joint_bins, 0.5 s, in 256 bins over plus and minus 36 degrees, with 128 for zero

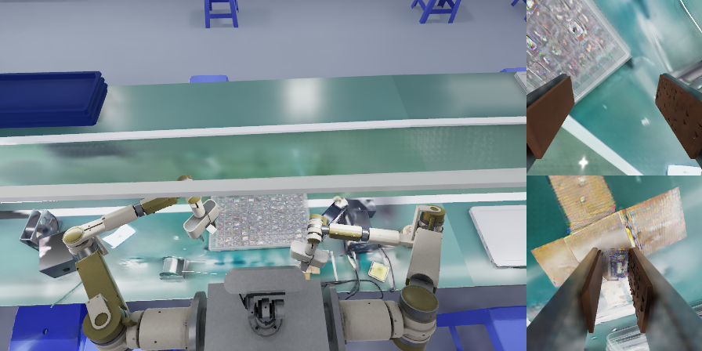R joints -31 59 -106 60 82 -79, 295 -187 26, 0 0 -100, 41 91 0, 20. L joints 9 54 -98 99 -86 -113, 410 229 151, 0 0 -100, -77 64 0, 66. Camera -106 8 1372, 54 -2 -84, -4 -100 0

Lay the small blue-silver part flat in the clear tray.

137 127 123 136 132 130 52 128 128 128 128 128 128 201
